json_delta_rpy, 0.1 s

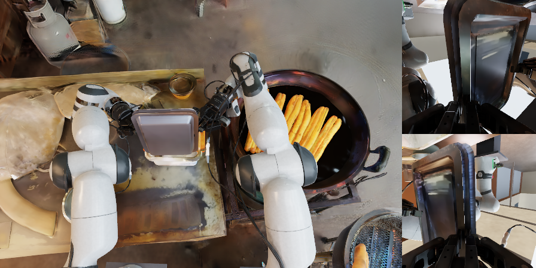R 507 34 300, -82 57 6, -57 -82 2, 10. L 498 221 300, -68 -66 32, 69 -72 -2, 10. Camera 69 -6 1148, 45 2 -89, 3 -100 0

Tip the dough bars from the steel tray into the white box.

{"right": {"position": {"x": -10.5, "y": -1.1, "z": -0.1}, "rotation": {"roll": 0.1, "pitch": -3.8, "yaw": 0.1}, "grip": 0.00}, "left": {"position": {"x": -10.5, "y": -1.4, "z": 0.4}, "rotation": {"roll": 0.2, "pitch": -3.6, "yaw": 0.1}, "grip": 0.00}}
